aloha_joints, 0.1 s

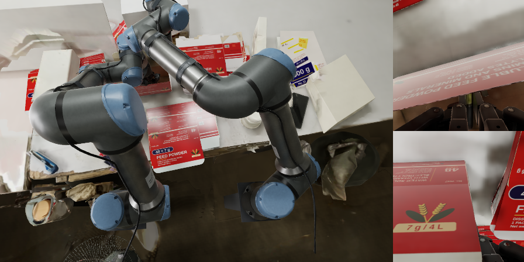R joints -52 -134 -57 -96 101 30, 602 79 130, -34 -2 -94, 8 -100 0, 3. L joints -84 -117 -105 -50 84 196, 587 177 17, -3 -10 -99, 19 98 -11, 11. Camera 6 -18 979, 32 -2 -95, -6 -100 0
[-1.473, -2.040, -1.839, -0.874, 1.470, 3.415, 0.13, -0.916, -2.331, -0.996, -1.681, 1.765, 0.532, 0.03]

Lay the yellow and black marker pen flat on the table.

[-1.461, -1.996, -1.815, -0.939, 1.471, 3.426, 0.00, -0.916, -2.331, -0.996, -1.681, 1.765, 0.532, 0.00]
